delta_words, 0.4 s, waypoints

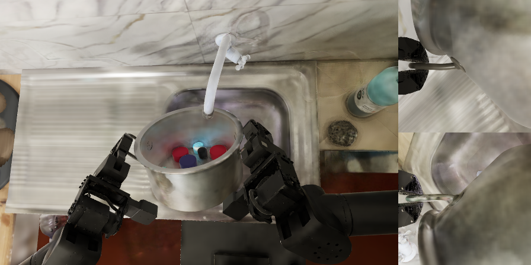R 39 708 121, -8 76 64, -78 -45 44, 9. L -303 707 93, -7 71 70, -71 46 -54, 9. Camera 1008, -14 98 14, 99 14 0

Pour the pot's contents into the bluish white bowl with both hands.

R right 30 down 18 near 15 tipnear 15 cw 4 close 9 L right 28 down 17 away 14 tipnear 15 cw 4 close 9
